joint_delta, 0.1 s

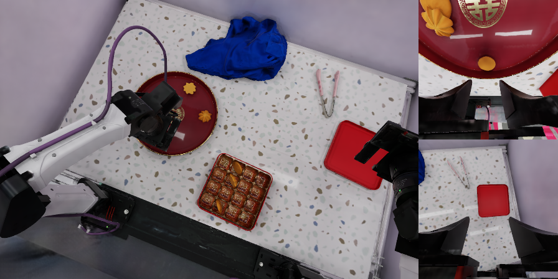R joints -1 76 77 -40 13 0, 362 -348 262, 75 -24 -61, -19 -97 15, 89. L joints -23 91 61 -56 -4 -19, 230 208 67, 8 4 -100, -7 -100 -4, 61. Camera 153 0 757, 20 8 -98, 35 -94 0

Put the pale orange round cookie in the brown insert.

L513531452599514532501
